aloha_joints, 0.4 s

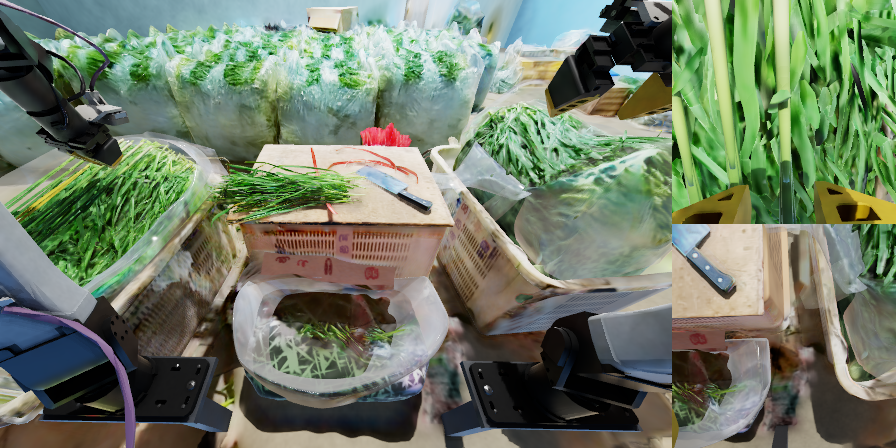R joints -14 76 98 -84 -7 -12, 270 -346 695, 47 1 -88, -1 -100 -2, 93. L joints 31 110 101 -63 4 40, 379 514 543, 30 9 -95, -14 -98 -14, 22. Camera -78 6 801, 72 0 -69, 1 -100 1
[0.542, 1.924, 1.758, -1.097, 0.073, 0.692, 0.24, -0.242, 1.334, 1.710, -1.467, -0.125, -0.203, 1.00]

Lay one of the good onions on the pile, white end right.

[0.542, 1.983, 1.749, -1.086, 0.069, 0.693, 0.24, -0.242, 1.334, 1.710, -1.467, -0.125, -0.203, 1.00]
